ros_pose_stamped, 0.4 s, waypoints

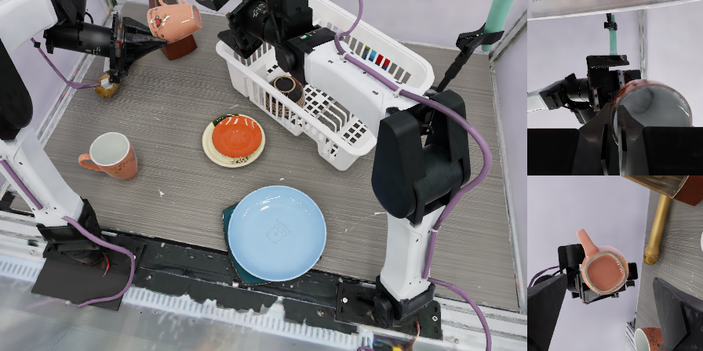R 436 128 262, 61 75 -25, 6 -35 -93, 83. L 391 234 221, 28 -88 -38, 96 26 11, 6. Camera -98 -68 715, 43 8 -90, 19 -98 1
right_pose: {position: {x: 0.4357, y: 0.1276, z: 0.2625}, orientation: {x: -0.773, y: 0.160, z: -0.280, w: 0.546}}
right_gripper: {position: 0.0826}
left_pose: {position: {x: 0.3905, y: 0.2339, z: 0.2209}, orientation: {x: 0.528, y: 0.641, z: -0.303, w: 0.468}}
left_gripper: {position: 0.0059}

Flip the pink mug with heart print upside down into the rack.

right_pose: {position: {x: 0.4362, y: 0.1302, z: 0.2804}, orientation: {x: -0.733, y: 0.112, z: -0.320, w: 0.589}}
right_gripper: {position: 0.0828}
left_pose: {position: {x: 0.3900, y: 0.2334, z: 0.2235}, orientation: {x: 0.527, y: 0.638, z: -0.306, w: 0.471}}
left_gripper: {position: 0.0000}
